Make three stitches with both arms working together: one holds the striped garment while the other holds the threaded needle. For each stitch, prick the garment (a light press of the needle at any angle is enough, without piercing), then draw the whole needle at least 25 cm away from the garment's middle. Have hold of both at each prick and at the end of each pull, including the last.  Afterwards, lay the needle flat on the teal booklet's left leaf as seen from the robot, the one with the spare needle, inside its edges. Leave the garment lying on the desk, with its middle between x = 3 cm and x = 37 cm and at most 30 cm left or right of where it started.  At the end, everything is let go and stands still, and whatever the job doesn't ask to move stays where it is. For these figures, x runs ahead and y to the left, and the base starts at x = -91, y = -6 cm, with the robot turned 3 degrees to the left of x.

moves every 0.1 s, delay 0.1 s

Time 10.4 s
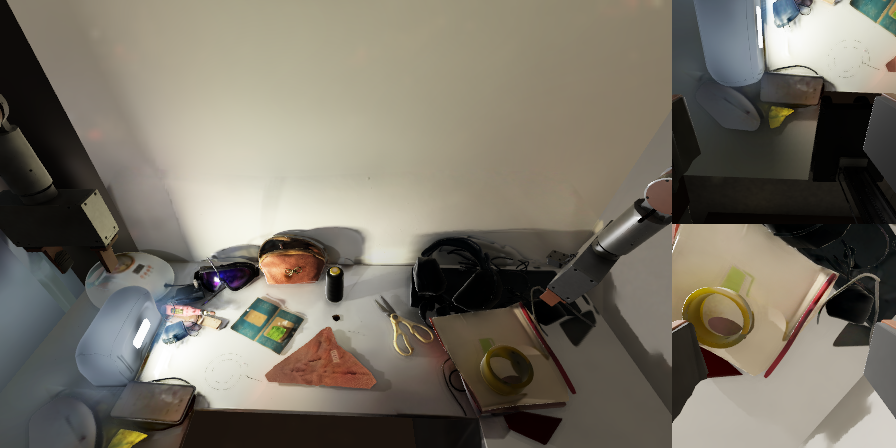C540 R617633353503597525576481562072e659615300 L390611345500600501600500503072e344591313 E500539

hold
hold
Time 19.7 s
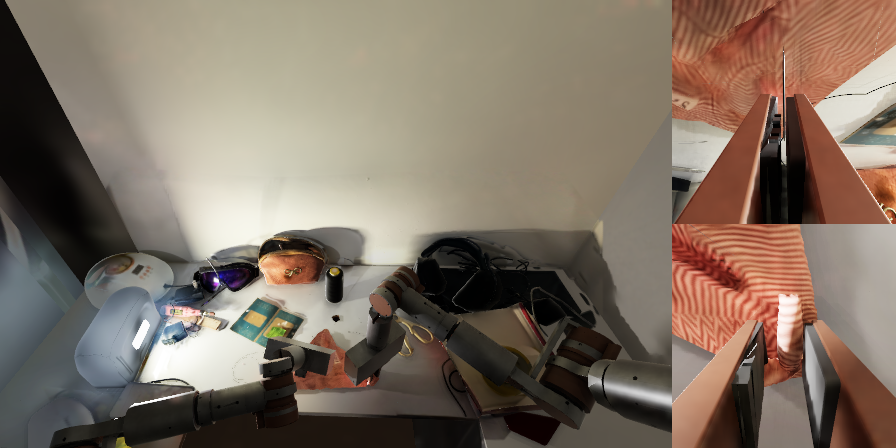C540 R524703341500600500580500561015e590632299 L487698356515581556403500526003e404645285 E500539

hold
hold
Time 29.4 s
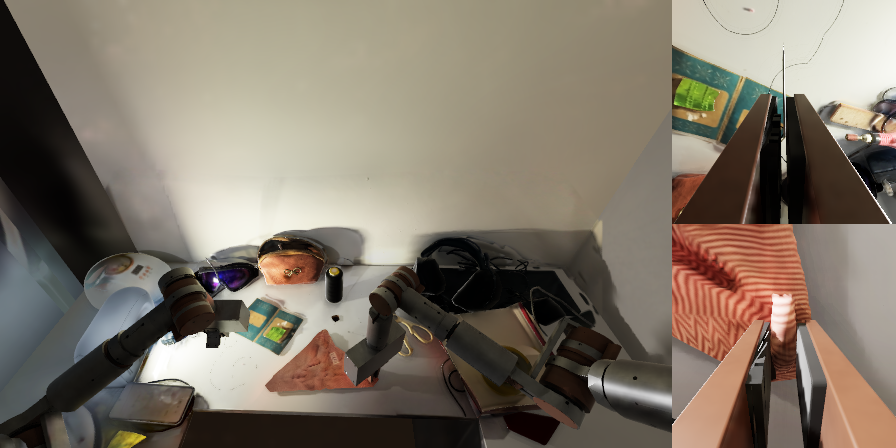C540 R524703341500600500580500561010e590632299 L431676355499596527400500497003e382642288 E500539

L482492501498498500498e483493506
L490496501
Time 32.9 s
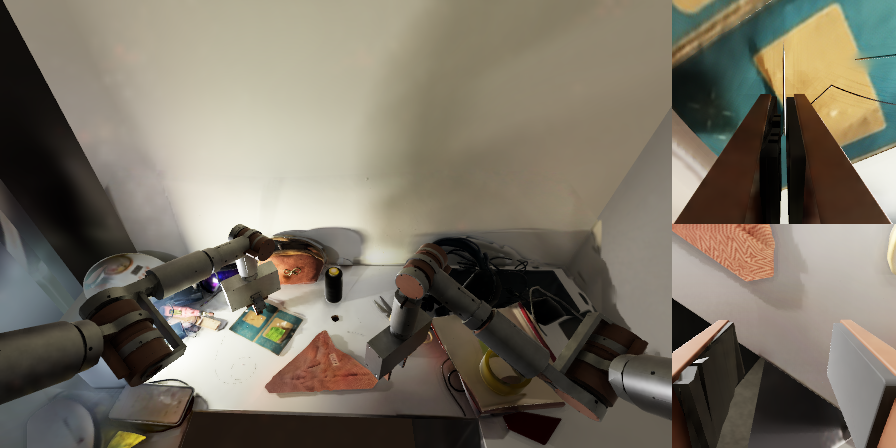C540 R534682335500600499579500561038e600632301 L445702388501600500417500445011e415609319 E500539

hold
hold
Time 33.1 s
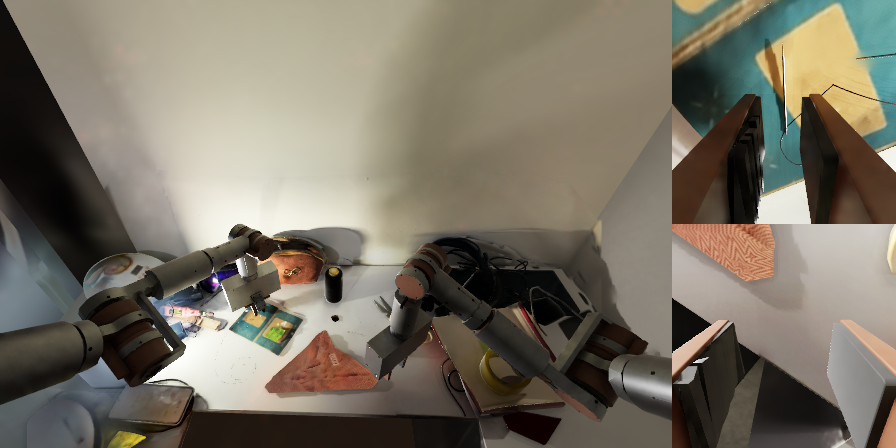C540 R534682335500600499579500561038e600632301 L445702388501600500417501445015e415609319 E500539

L500493499500500500514
L500486499500500500514
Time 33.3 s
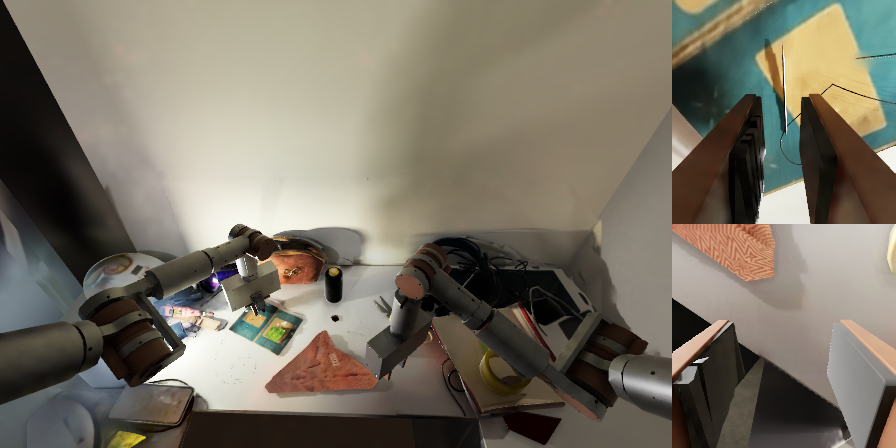C540 R534682335500600499579500561038e600632301 L445701387501600500417500445025e414610319 E500539

L505475492
L510465484
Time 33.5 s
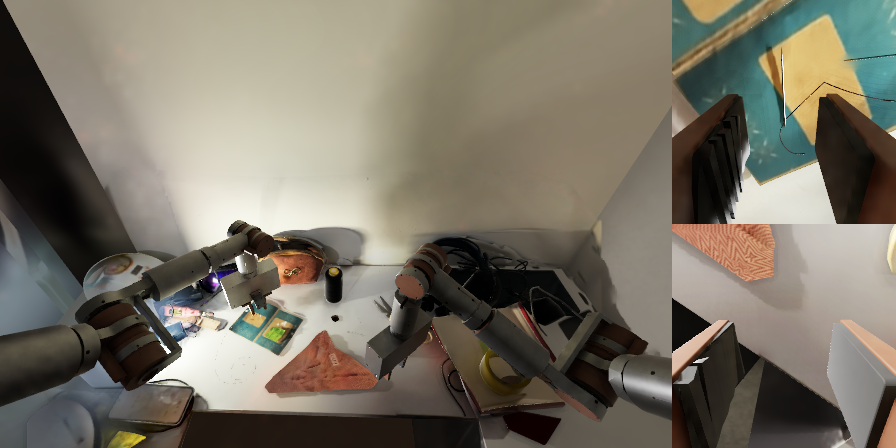C540 R534682335500600499579500562038e600632301 L446695386500600499417500445028e411613318 E500539

L517467478
L518473472e489516491
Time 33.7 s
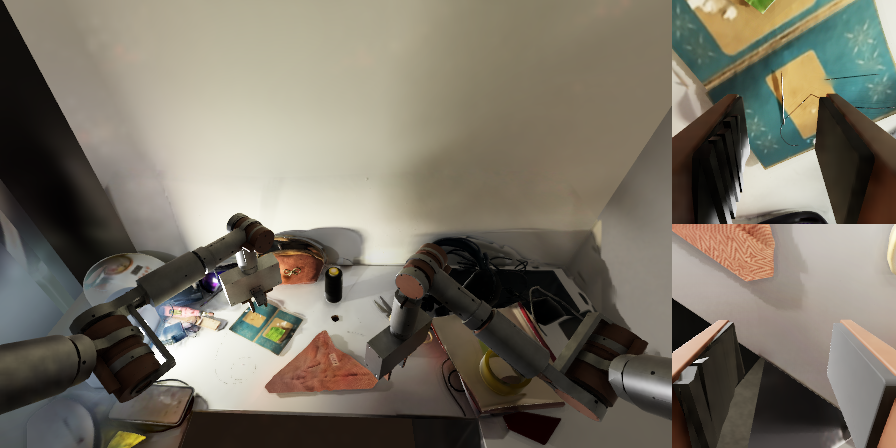C540 R534682335500600499579500562038e600632301 L449688381500600500417500444028e409617315 E500539

L514481479e490508496
L507488489
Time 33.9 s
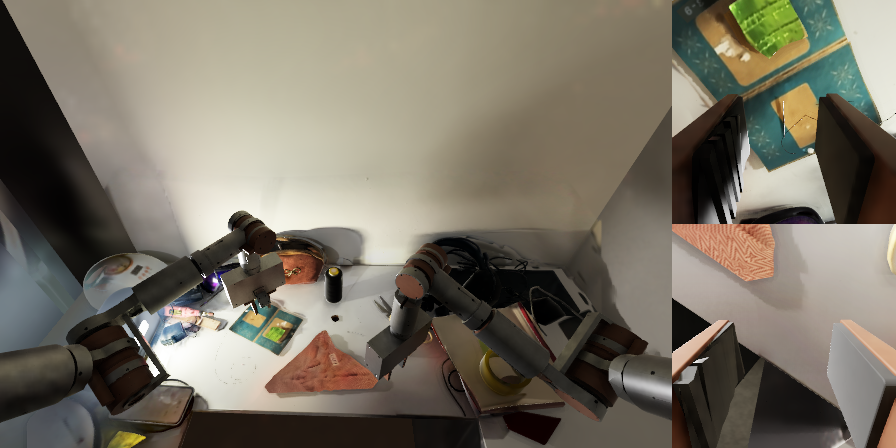C540 R534682335500600499579500562038e600632301 L453683376501600500417500444028e408619314 E500539

L503494495
L501498499
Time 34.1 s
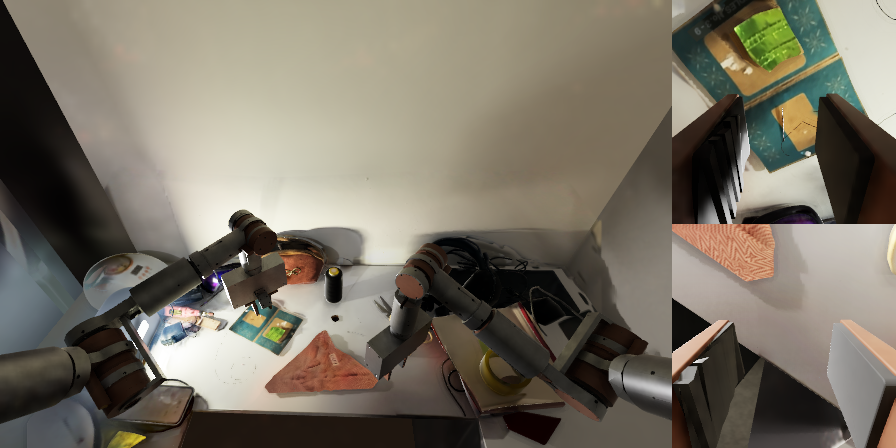C540 R534682335500600499579500562038e600632301 L453682375501600500417501445028e407619314 E500539

hold
hold
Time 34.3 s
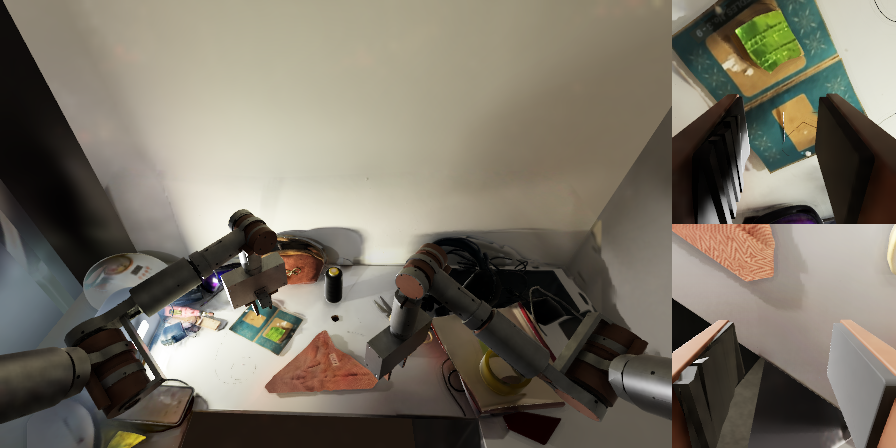C540 R534682335500600499579500562038e600632301 L453682375501600500417501445028e407619314 E500539

hold
hold
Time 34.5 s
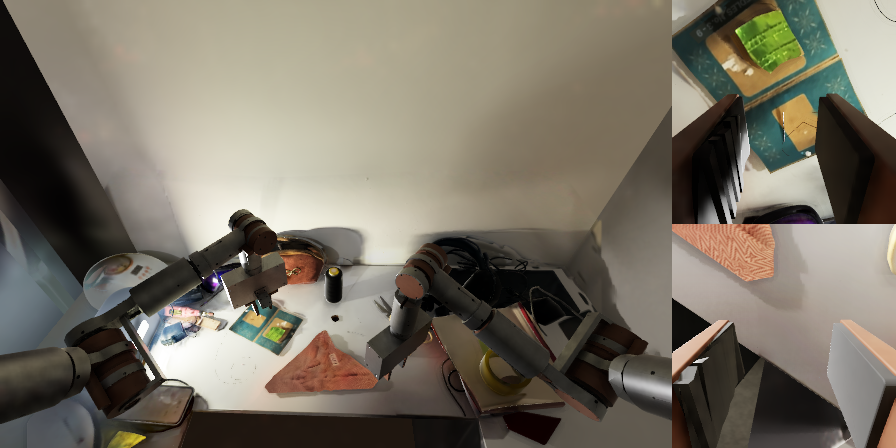C540 R534682335500600499579500562038e600632301 L453682375501600500417501445028e407619314 E500539

hold
hold
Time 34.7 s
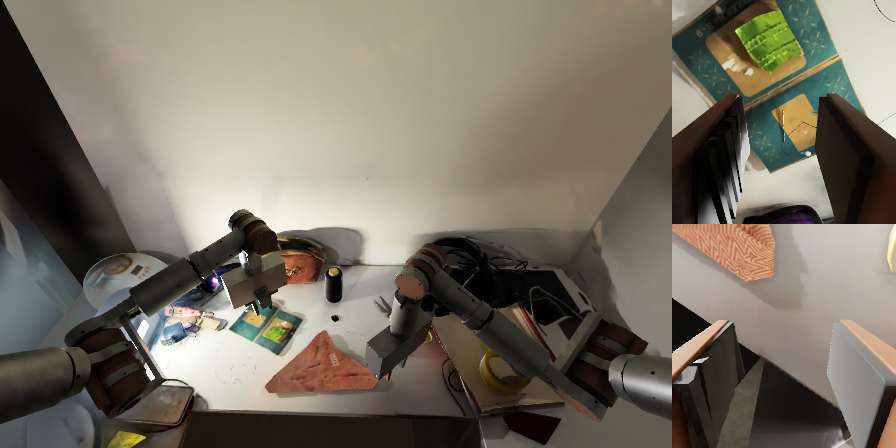C540 R534682335500600499579500562038e600632301 L453682375501600500417500445028e407619314 E500539

hold
hold
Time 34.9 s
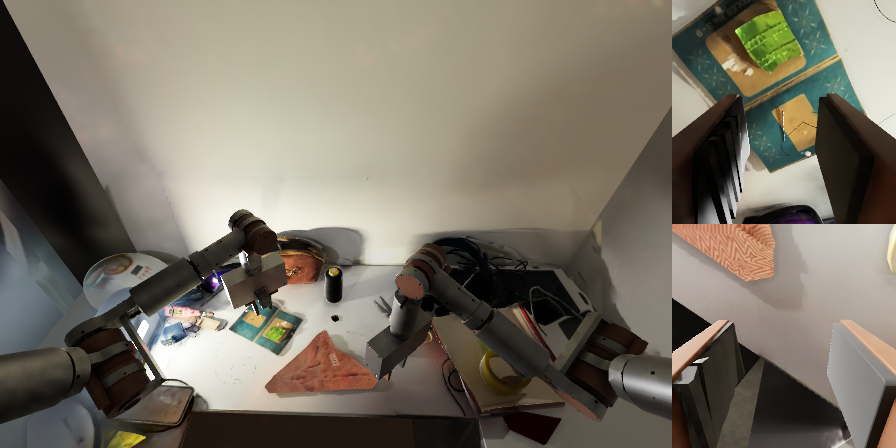C540 R534682335500600499579500562038e600632301 L453682375501600500417500445028e407619314 E500539

hold
hold
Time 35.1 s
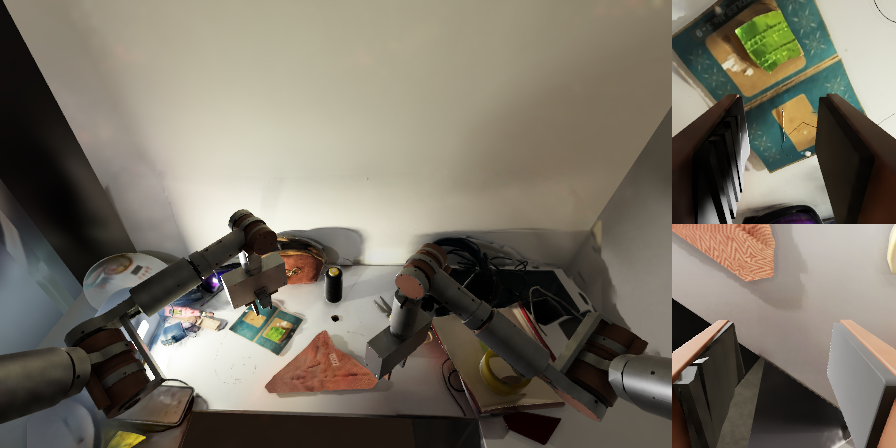C540 R534682335500600499579500562038e600632301 L453682375501600500417500445028e407619314 E500539

hold
hold
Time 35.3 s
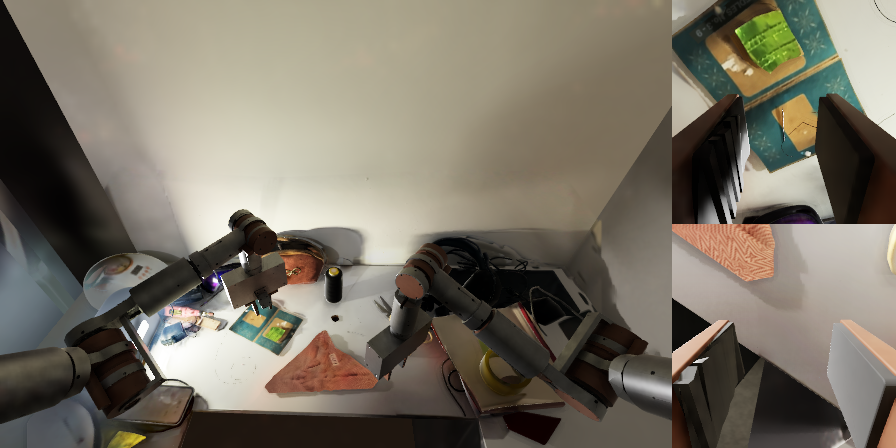C540 R534682335500600499579500562038e600632301 L453682375501600500417500445028e407619314 E500539

done
